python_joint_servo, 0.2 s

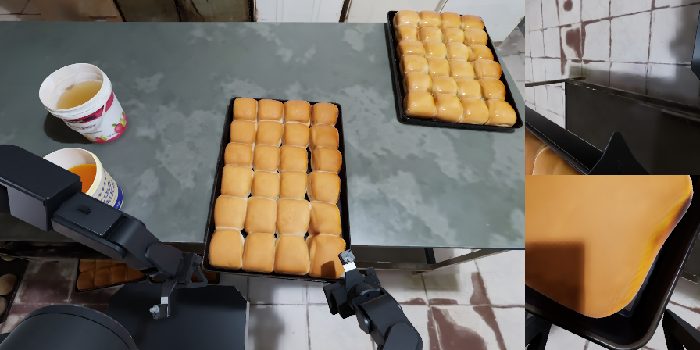R joints 40 46 -41 -76 -35 57 34, 158 -577 25, 44 16 -88, 37 -93 1, 80. L joints 58 11 -115 89 -10 -33 -13, 146 -232 28, -23 -59 -77, -3 80 -60, 0. Camera 78 -391 754, 45 2 -89, 3 -100 -1
right.servo_j([0.696, 0.810, -0.708, -1.331, -0.613, 0.991, 0.585])
right.gripper.move(0.080)
left.servo_j([1.013, 0.188, -2.000, 1.557, -0.172, -0.576, -0.227])
left.gripper.move(0.000)

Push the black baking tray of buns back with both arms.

right.servo_j([0.687, 0.770, -0.677, -1.436, -0.669, 0.918, 0.662])
left.servo_j([1.035, 0.148, -1.971, 1.553, -0.213, -0.618, -0.180])
